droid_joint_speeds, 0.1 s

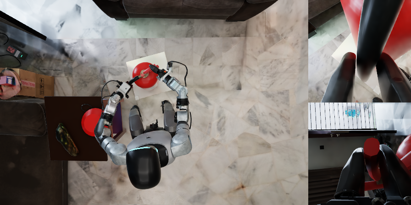R joints -29 -9 -16 23 93 48 -12, 399 -77 868, 77 59 -24, -11 -25 -96, 15. L joints -33 43 -50 18 -32 18 -17, 341 84 735, 54 -52 -66, -76 -64 -11, 24. Camera 228 -83 1800, -3 3 -100, -19 -98 -3

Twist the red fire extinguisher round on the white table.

[0.05, -0.03, 0.00, 0.00, 0.06, 0.13, 0.13, 1.00, -0.28, -0.21, -0.06, 0.65, 0.15, -0.35, -0.34, 0.73]
